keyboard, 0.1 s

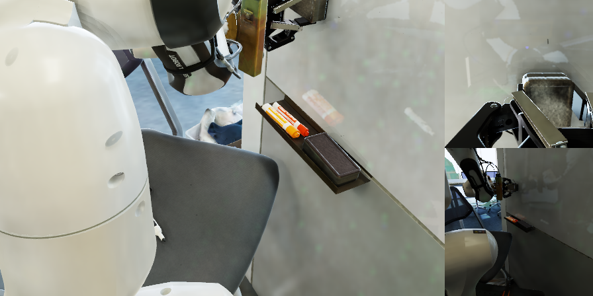R 164 385 835, 92 3 40, -3 100 -2, 51. Camera 765, 0 66 75, 100 0 0

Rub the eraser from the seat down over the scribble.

> f2 x40
